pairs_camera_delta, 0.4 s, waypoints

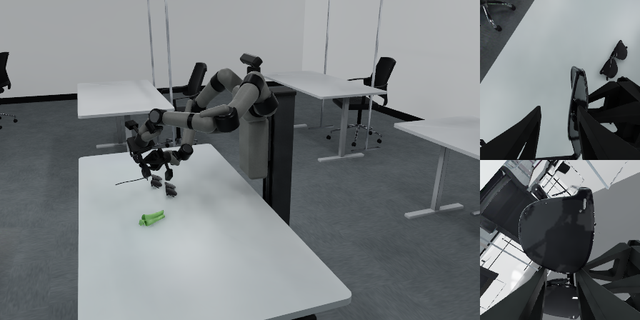R -425 15 1845, -68 22 -70, 51 -55 -66, 29. L -446 -29 1806, -44 52 73, 73 -27 63, 36. Base. Camera 840, 0 -94 -34

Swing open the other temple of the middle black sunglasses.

R: position x=-1 y=+1 z=+1 rotation rx=+0.2 ry=+0.1 rz=+0.1 grip=-4 | L: position x=-1 y=+1 z=+12 rotation rx=+0.5 ry=+0.4 rz=+0.2 grip=-1 | base forward=+0 left=+0 turn_left=+0.0
